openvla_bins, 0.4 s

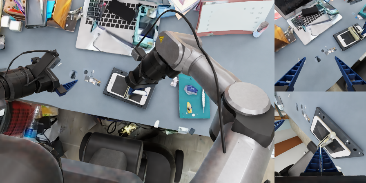R -22 5 820, -49 45 74, 80 -9 59, 2. L -258 -73 819, 53 -30 79, 66 73 -17, 100. Camera 863, -13 -12 -98

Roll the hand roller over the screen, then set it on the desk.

134 130 127 127 130 128 0 128 128 128 128 128 128 255
